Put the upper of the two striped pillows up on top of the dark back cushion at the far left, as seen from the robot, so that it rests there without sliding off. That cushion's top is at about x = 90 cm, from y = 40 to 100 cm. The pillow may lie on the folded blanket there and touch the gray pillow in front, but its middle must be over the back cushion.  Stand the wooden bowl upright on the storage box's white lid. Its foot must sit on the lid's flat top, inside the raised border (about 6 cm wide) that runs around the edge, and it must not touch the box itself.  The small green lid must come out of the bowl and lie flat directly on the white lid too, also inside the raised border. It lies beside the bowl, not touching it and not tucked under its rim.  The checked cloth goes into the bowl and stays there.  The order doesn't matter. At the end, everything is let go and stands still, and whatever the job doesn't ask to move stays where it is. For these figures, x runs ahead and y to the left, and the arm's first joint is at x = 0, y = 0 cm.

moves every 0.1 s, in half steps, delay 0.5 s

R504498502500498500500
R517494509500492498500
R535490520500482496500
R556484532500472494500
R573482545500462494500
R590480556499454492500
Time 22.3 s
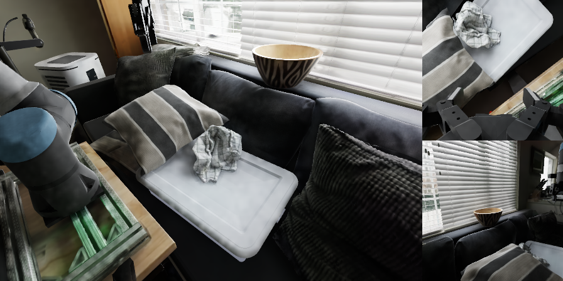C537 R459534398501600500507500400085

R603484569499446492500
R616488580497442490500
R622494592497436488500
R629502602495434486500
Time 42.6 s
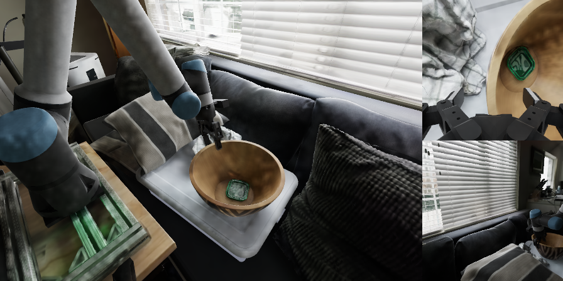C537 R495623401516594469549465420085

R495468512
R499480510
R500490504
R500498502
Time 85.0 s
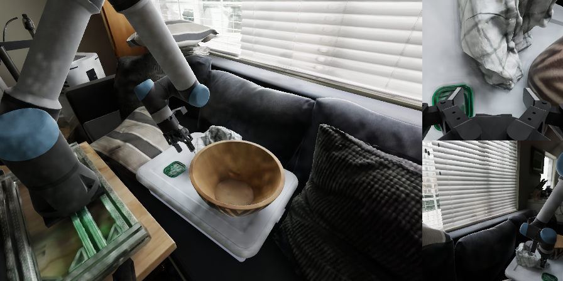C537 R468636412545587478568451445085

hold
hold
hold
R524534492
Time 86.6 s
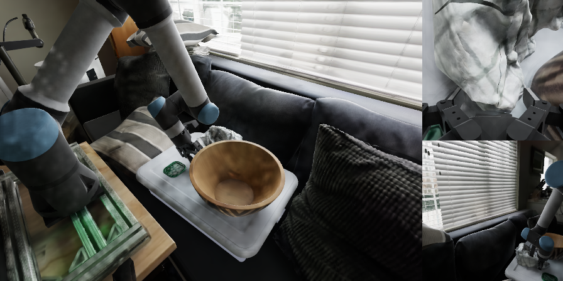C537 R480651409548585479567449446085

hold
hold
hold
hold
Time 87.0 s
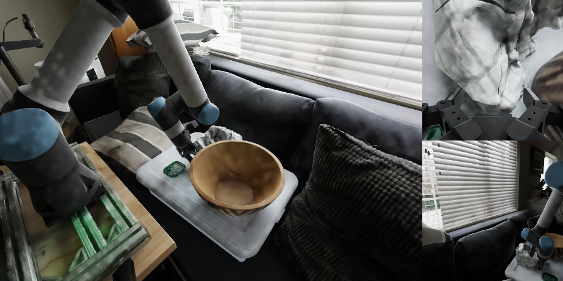C537 R480651409548585479567449446085

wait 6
R500500500500500500460
R500500500500500500460
R500500500500500500460
R500500500500500500460
R498494500500500500460
R498496502500500500460
R498496502500500500460
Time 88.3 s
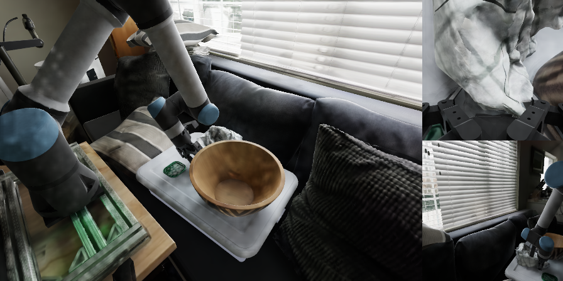C537 R480652409548585479567449446068

R498496502500500500460
hold
hold
hold
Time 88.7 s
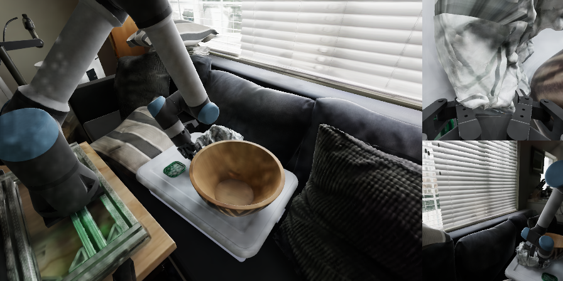C537 R480651408548585479567449446053

hold
R496486504
R494476506
R494476506
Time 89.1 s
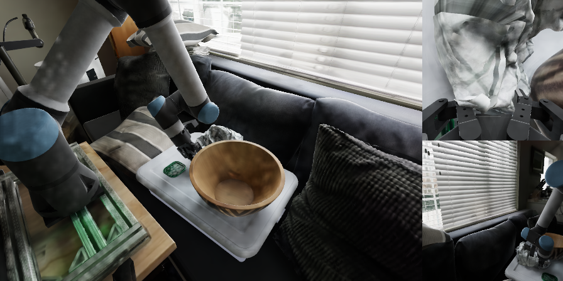C537 R480650408548585479567449446052

R498490504
R498498500
hold
hold
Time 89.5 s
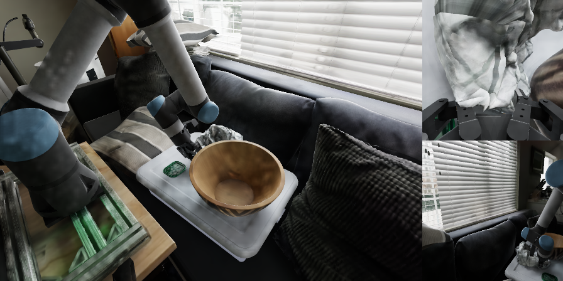C537 R479648409548585479567449446051

hold
hold
R500500500500500500460
R500500502500500500460
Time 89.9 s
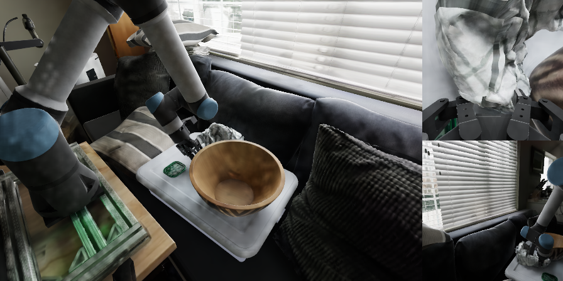C537 R479647409548585479567449446050

R500500502500500500460
hold
hold
hold
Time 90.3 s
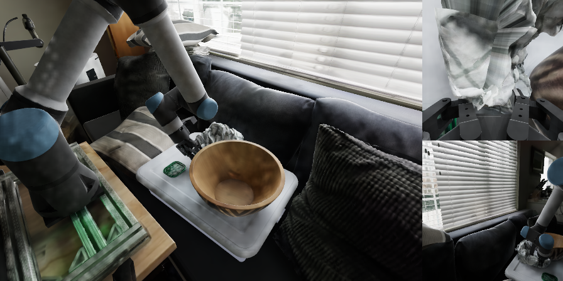C537 R479647409548585479567449446046

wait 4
R502496502
R505484510500500504490
R507464520503500508490
R510444531505500512490
R511422539507500514490
R509404543509500517490
R507384546511500519490
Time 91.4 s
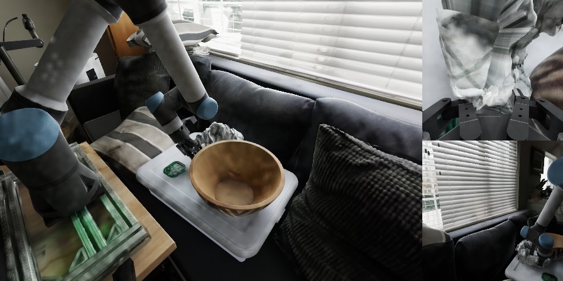C537 R479646410548585479567449446046

R501368544511502521490
R495354542509502521490
R484344535510502523490
R478336530512502523490
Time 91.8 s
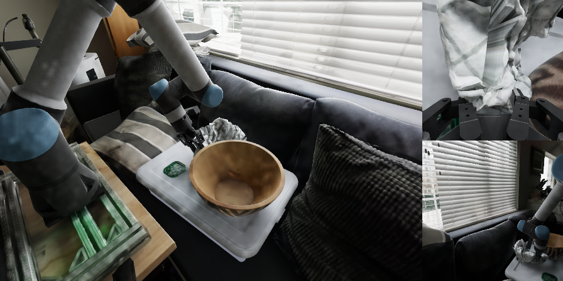C537 R480634417540590482572457445046

R469334522512504523490
R465338516511506521490
R461348511509506519490
R460364507509504517490
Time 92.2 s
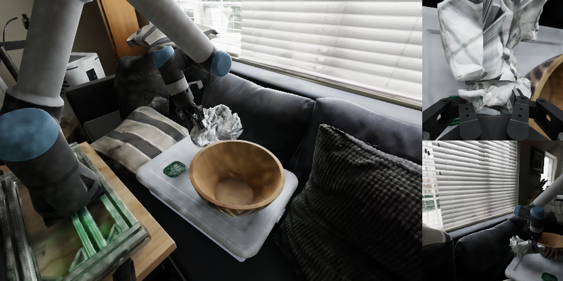C537 R479609424526596487577471443046

R464386502507502514490
R472414500505502510490
R482444497502502506490
R492474499
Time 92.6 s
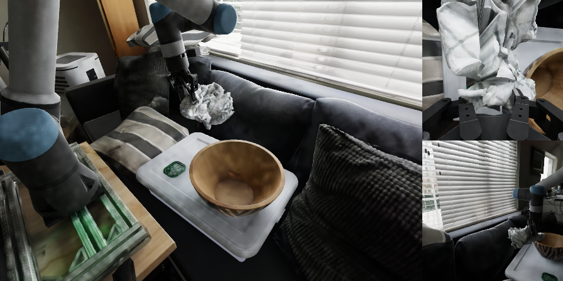C537 R472580428512599493578487439046

R500492500
R502496500
hold
hold
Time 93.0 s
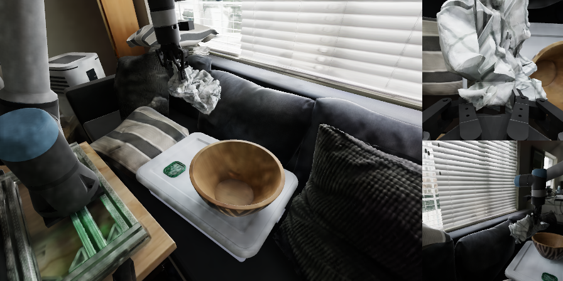C537 R466563428504600496578494438045

hold
hold
hold
hold
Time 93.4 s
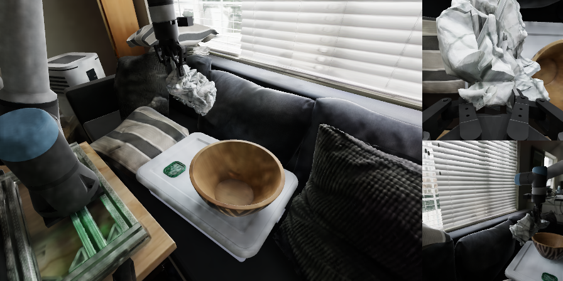C537 R466562428504600496578495438045

hold
R509502491
R536506468
R570510431
R599514393
R613518362
R613520336
R604522319
R586522312
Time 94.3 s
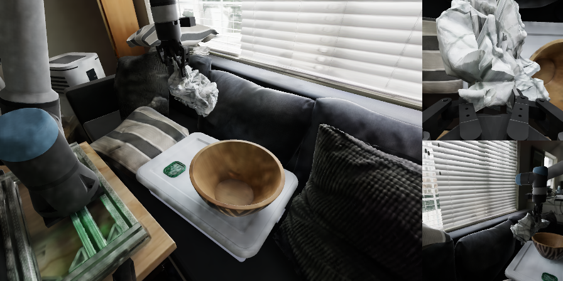C537 R472563423504600496578495438045

R566520319
R543518341
R528514374
R513510421
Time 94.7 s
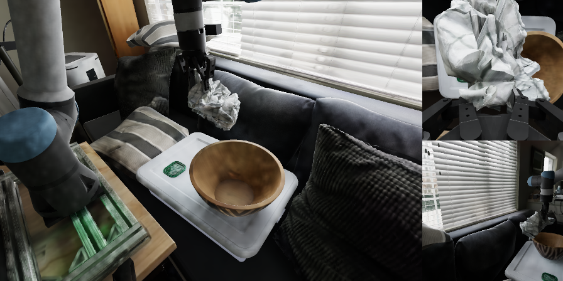C537 R492566395504600496578495438045

R506504466
R501502492
hold
hold
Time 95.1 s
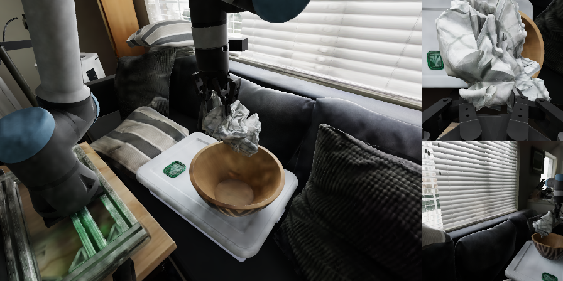C537 R502569365504600497578495438045

hold
hold
R502524500
R510584499
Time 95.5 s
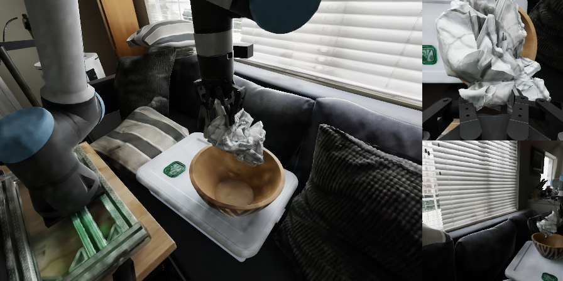C537 R503570360504600497578495438045

R510654499
R504696500
R490686503
R486632503
R488564503
R494518500
R498504500
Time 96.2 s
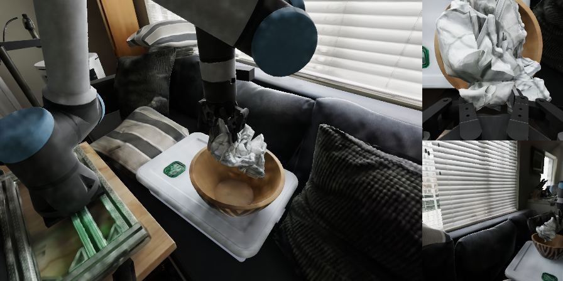C537 R504592360504600496578494438045

R498504502
R498504502
hold
hold
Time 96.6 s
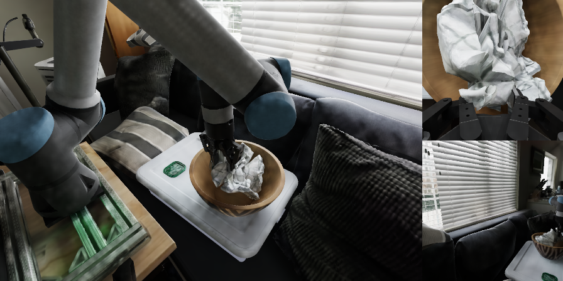C537 R503608360504600496578495438045

R500502500500500500540
R500500500500500500540
R500500500500500500540
R498500500500500500532
R500500500500500500520
R500500500500500500509
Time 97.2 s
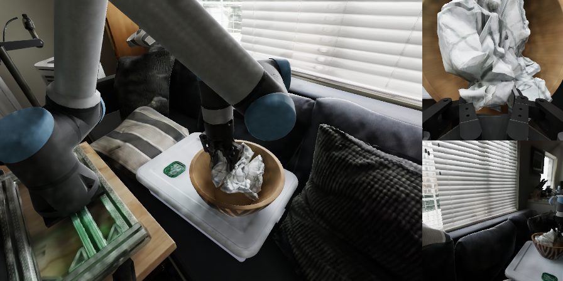C537 R502608360504600497578495438045

hold
hold
hold
hold
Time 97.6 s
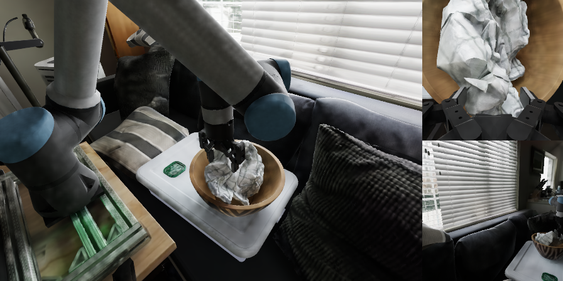C537 R502609360504600497578495438085

hold
hold
hold
R500488500
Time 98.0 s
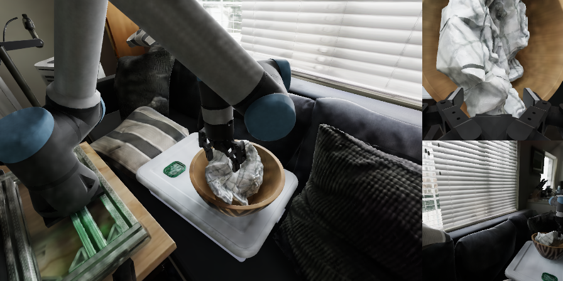C537 R502609360504600497578495438085

R500476500
R500466500
R502464500
R502464500
R502464500
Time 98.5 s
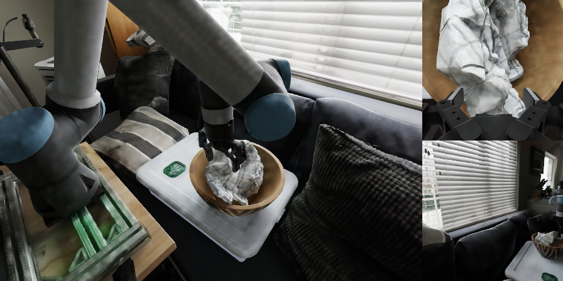C537 R502608360504600497578495438085

R502464500
R504464500
R504464500
R502464500
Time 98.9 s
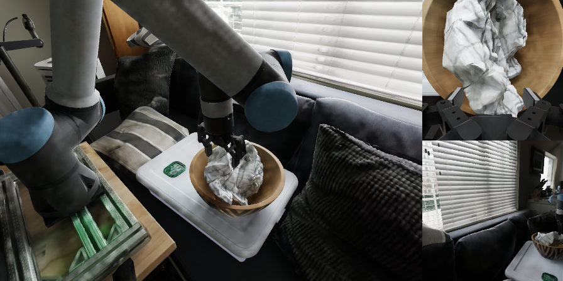C537 R502602360503600497578495438085

R502474500
R502486500
R502496500
hold
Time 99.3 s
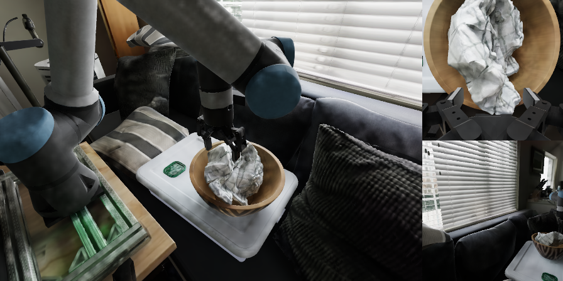C537 R502597360503600497578495438085

hold
hold
hold
hold
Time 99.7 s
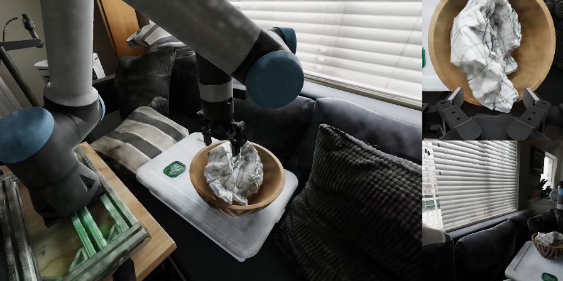C537 R502594360503600497578495438085

hold
hold
hold
hold
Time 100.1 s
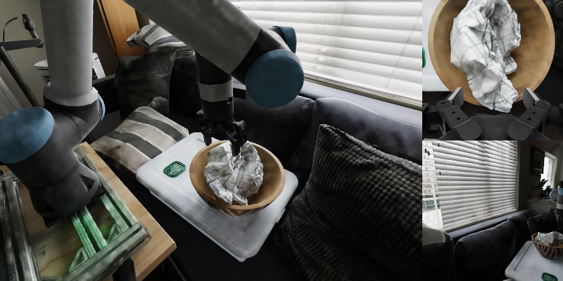C537 R502594360504600497578495438085

hold
hold
hold
hold
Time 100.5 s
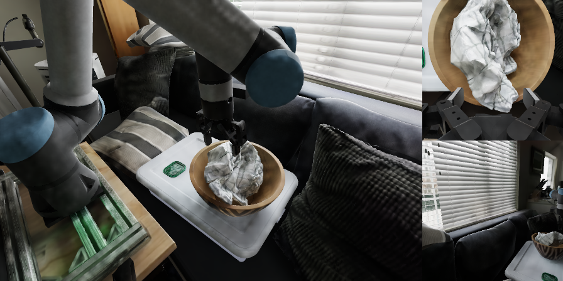C537 R502593360504600497578495438085

hold
hold
hold
hold
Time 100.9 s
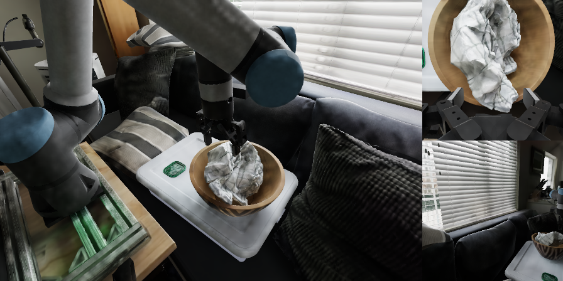C537 R502593360504600497578495438085

done
